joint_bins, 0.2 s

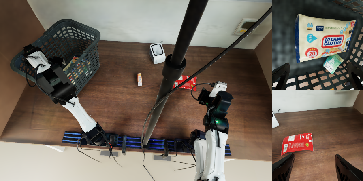R joints -14 25 23 -22 -1 1, 245 -306 198, 89 -20 -42, -22 -98 0, 63. L joints 46 115 98 -60 22 -33, 346 519 140, 41 -11 -91, 88 -20 42, 95. Camera -191 47 913, 50 3 -87, 7 -100 1

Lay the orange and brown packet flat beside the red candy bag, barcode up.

128 128 128 128 127 128 172 128 136 125 138 129 137 254
